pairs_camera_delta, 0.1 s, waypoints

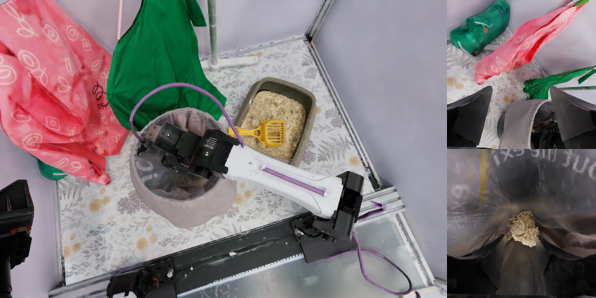R -98 39 609, -43 7 90, 39 -88 25, 45. L -349 94 340, -58 -65 49, 50 -76 -42, 87. Camera 767, 0 -27 -96

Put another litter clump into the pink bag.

R: position x=+0 y=-20 z=-65 rotation rx=+3.2 ry=-6.7 rz=+1.9 grip=+1 | L: position x=+0 y=+0 z=+0 rotation rx=+0.1 ry=-0.6 rz=+0.4
